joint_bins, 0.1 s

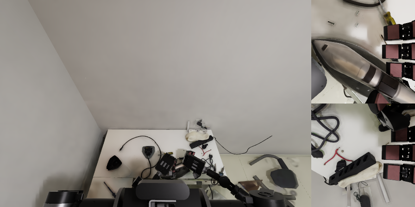R joints 117 -50 -143 -99 -72 -11 69, 434 -288 108, 5 48 -87, 97 18 15, 39, tips -27 90 162, -26 144 171, -38 151 134, -36 169 108. L joints 78 114 102 48 45 26 154, 379 -118 108, -7 -96 -29, -94 -4 34, 42, tips -22 -97 160, -28 -145 160, -38 -161 132, -37 -178 105. Camera -51 12 1410, 68 2 -73, 1 -100 -2

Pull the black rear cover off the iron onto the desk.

128 129 129 126 124 127 133 84 128 128 128 128 128 128 128 128 128 128 128 128 128 128 128 128 128 128 128 163 128 128 128 137 109 143 139 104 145 138 105 143
